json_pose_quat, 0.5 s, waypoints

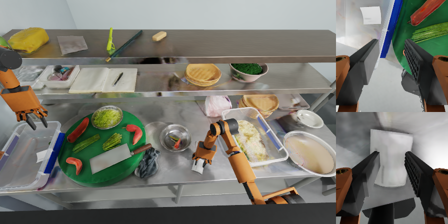R 421 -203 19, 1 1 -100, -30 -95 -1, 34. L 495 537 279, -9 8 -99, 37 -93 -10, 34. Base. Camera 58 1 853, 66 -4 -75, -3 -100 2
{"right": {"position": [0.421, -0.203, 0.019], "rotation": [0.005, -0.988, 0.152, -0.003], "gripper": 0.034}, "left": {"position": [0.495, 0.537, 0.279], "rotation": [0.046, -0.981, -0.188, 0.035], "gripper": 0.034}, "base": [0.000, 0.000, 0.000]}

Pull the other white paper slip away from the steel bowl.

{"right": {"position": [0.359, -0.204, 0.017], "rotation": [0.003, -1.000, -0.013, -0.002], "gripper": 0.036}, "left": {"position": [0.484, 0.398, 0.297], "rotation": [-0.095, -0.990, -0.096, 0.038], "gripper": 0.036}, "base": [0.000, 0.000, -0.001]}
